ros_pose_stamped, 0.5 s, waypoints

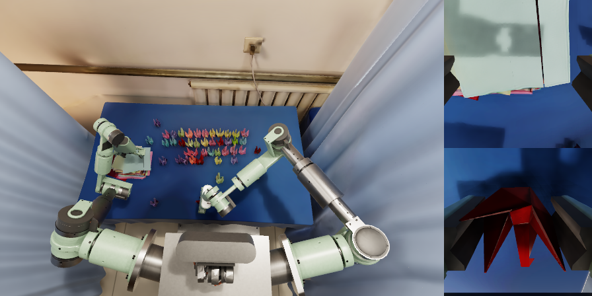R 221 87 35, 9 19 -98, -99 7 -8, 47. L 420 440 117, 3 -2 -100, 0 -100 2, 75. Camera -7 -8 1201, 41 0 -91, 3 -100 1
right_pose: {position: {x: 0.2205, y: 0.0866, z: 0.0349}, orientation: {x: -0.681, y: 0.725, z: 0.038, w: 0.096}}
right_gripper: {position: 0.0469}
left_pose: {position: {x: 0.4201, y: 0.4396, z: 0.1171}, orientation: {x: 1.000, y: -0.002, z: 0.015, w: 0.010}}
left_gripper: {position: 0.0754}

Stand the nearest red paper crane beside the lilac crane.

right_pose: {position: {x: 0.2215, y: 0.0651, z: 0.1234}, orientation: {x: -0.657, y: 0.746, z: 0.040, w: 0.098}}
right_gripper: {position: 0.0459}
left_pose: {position: {x: 0.4206, y: 0.4418, z: 0.1177}, orientation: {x: 1.000, y: -0.002, z: 0.015, w: 0.010}}
